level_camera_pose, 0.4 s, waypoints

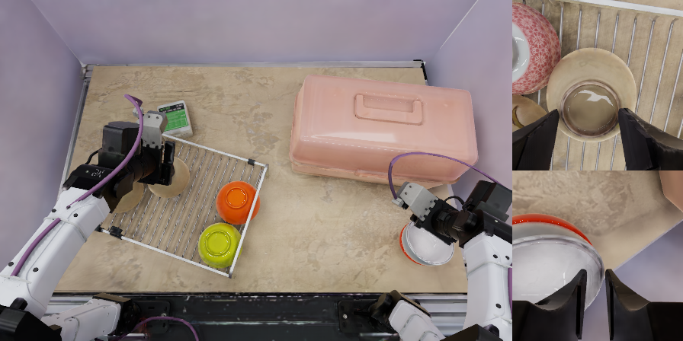R 432 762 136, 2 94 35, 56 -30 77, 18. L -249 714 268, 11 82 57, 98 0 -19, 58. Camera 847, -1 94 34, 100 1 0
R608691284502594535556470577018 L438678317511582557598500481058

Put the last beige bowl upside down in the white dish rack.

R608690285501593537555469577019 L437681316512582556598499481044
